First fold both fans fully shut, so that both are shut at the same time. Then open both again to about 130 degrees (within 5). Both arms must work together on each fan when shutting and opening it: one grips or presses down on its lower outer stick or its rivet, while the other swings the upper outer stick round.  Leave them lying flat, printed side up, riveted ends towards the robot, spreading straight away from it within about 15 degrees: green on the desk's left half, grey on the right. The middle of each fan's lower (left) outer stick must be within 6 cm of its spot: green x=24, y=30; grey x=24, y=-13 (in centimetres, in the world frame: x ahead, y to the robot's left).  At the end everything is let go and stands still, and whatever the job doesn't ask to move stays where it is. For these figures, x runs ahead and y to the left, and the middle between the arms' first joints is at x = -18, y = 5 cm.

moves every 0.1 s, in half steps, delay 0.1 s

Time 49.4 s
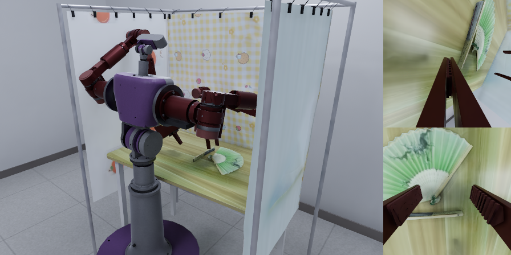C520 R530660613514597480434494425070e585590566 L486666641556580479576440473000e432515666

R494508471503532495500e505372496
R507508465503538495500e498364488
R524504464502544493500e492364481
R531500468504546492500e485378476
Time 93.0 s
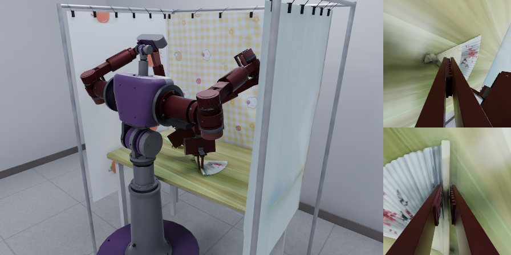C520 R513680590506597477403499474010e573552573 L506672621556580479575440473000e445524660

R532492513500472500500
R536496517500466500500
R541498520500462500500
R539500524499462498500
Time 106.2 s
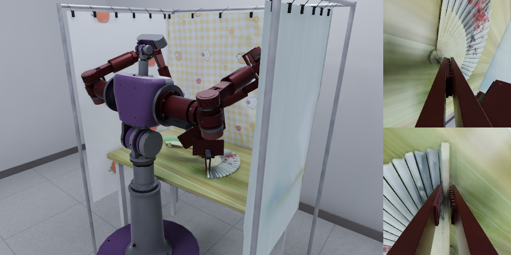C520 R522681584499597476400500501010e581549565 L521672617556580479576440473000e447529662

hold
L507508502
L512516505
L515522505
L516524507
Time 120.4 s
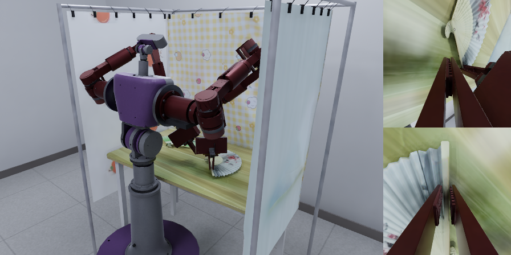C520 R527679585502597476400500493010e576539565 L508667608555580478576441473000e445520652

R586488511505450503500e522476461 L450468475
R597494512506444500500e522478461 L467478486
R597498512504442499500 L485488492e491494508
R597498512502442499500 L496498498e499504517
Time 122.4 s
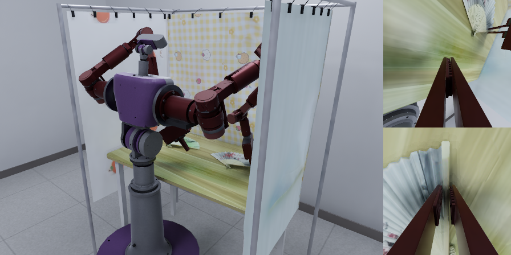C520 R583680592523597493474499403010e591536544 L496659603555581479576441473000e439513649

R500500500500500500508 L500500500500500500515
L500500500500500500505
hold
hold
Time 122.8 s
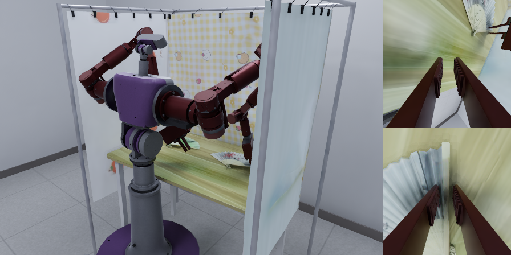C520 R583680592523597493474499403018e591536544 L496659603556580479576441473015e439513649

hold
hold
R499486498 L500500500500500500515
R497474500 L500500500500500500515
R490448506502500499510 L500500500500500500519
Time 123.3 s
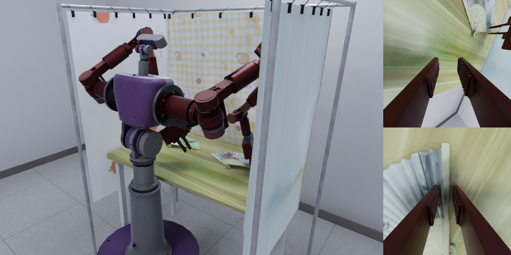C520 R583679592523597493474500403018e590535543 L496659603556580479576441473028e439513649

R482426507502500499510 L500500500500500500515
R478414511500500500515
R475414511500500500512
R479434510502500499509 Le500506516
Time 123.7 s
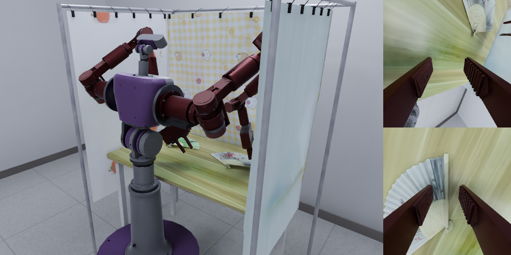C520 R579666593523597493474499403036e588527539 L496659603555580479576441473045e439513649

R488456508500500500505 Le500506518
R495480504
R500496500e492488499
Re490490501
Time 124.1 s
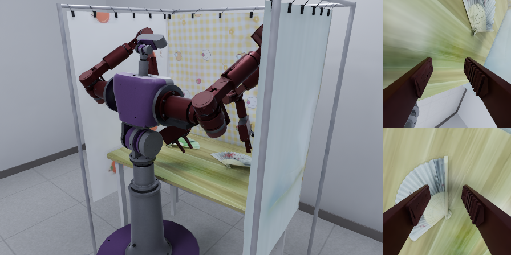C520 R576656594523597493474499403045e585522535 L496659603555581479576441473045e439513651

hold
hold
hold
hold
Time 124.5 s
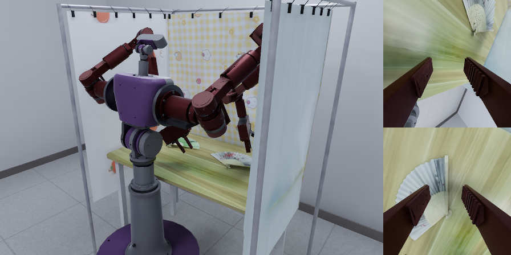C520 R576655594523597493474499403045e584521536 L496659603555581479576441473045e439513651

hold
hold
hold
hold
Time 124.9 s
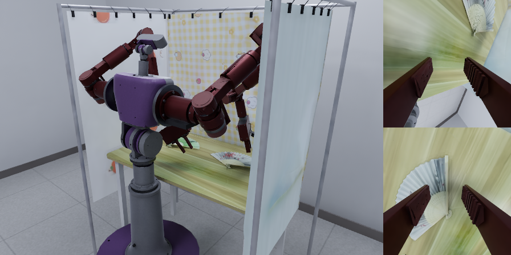C520 R576655594523597493474499403045e584521536 L496659603555581479576441473045e439513651

hold
hold
hold
hold
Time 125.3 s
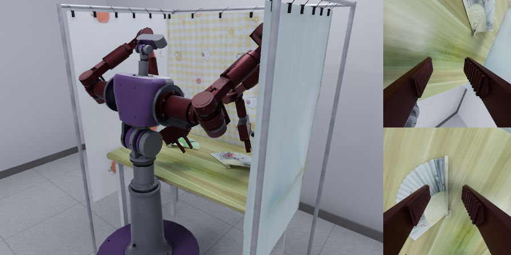C520 R576655594523597493474499403045e584521536 L496659603555581479576441473045e439513651

hold
hold
hold
hold
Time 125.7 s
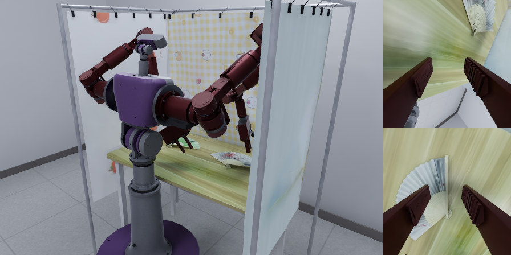C520 R576655594523597493474499403045e584521536 L496659603555581479576441473045e439513651

done
